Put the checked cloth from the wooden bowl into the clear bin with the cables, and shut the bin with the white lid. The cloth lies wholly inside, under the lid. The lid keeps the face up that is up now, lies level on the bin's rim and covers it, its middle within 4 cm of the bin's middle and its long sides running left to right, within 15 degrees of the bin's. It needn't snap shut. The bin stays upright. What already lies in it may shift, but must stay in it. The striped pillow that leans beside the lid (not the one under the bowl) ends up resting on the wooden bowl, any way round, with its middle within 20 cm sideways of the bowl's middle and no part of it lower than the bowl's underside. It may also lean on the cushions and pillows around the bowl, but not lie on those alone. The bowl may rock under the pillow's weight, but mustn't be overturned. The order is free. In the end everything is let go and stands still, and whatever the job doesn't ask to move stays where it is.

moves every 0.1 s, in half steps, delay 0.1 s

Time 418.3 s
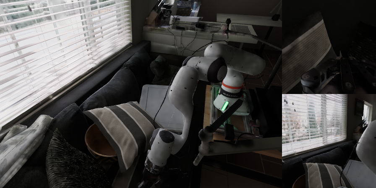C537 R502724339469591472432459439000e576599429

R496498501
R499496503
R501496502
R503498503
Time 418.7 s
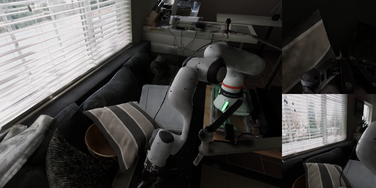C537 R502725339469591471433458439000e576600428

R503498503
R503498503
R503498503
R503498503
R503498503
R507524489497506499500
R510550473495510497500
R511554471493512498500
R509570457489514498500
R504580450487518498500
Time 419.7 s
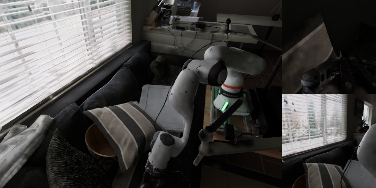C537 R504729337470591471430458442000e577603427

R498568456487516500500
R495576455487516500500
R494582456487518500500
R492582463490516501500
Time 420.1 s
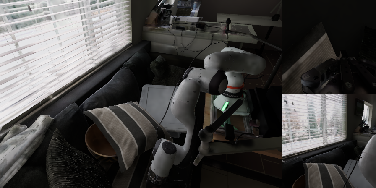C537 R506739332470590469426458448000e579614424

R490582472492512503500
R490576482494510502500
R486568490494508502500
R491550499496506501500
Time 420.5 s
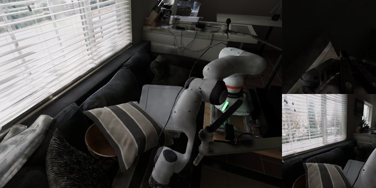C537 R507749329469589468424456452000e582627423

R496534506
R501520508
R504508507e507498489
R507506508e504488488
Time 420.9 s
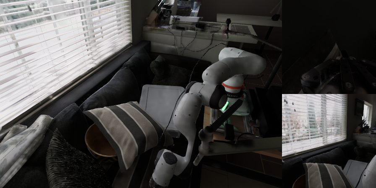C537 R507754330468589467424455453000e584633423

R515506512
R520506516
R522504522
R523504526
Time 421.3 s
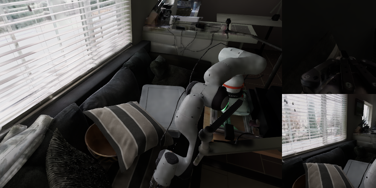C537 R508754329466588466425453454000e585633422

R524504528505504496500
R527506529504504494500
R529508530504504494500
R532508532504506494500
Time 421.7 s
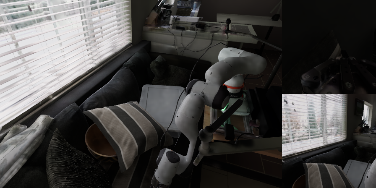C537 R509753330466587465426452453000e585630421

R532510532504506494500
R529512530504506494500
R526512527506504494500
R523514526506504494500
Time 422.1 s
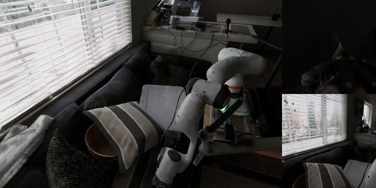C537 R510753331465587465426452454000e585627420

R521514525504504492500
R520514523504504494500
R518514521504504494500
R517514520504504494500
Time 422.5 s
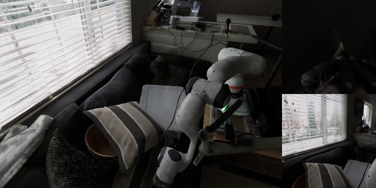C537 R511753332466587465425452454000e585626419

R514514516504502494500
R511512513
R506510511
R503510509
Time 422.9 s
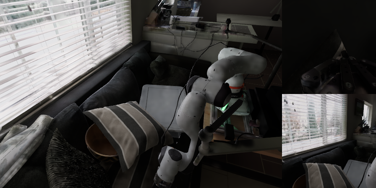C537 R513753333467588467424454454000e585624419

R503510508
R502510506
R500510506
R500510506
R500510506
R500508506
R500508506
R500508506
R500508506
R499510504
R499510504
R497494503
R496478501
R494460500502500499514
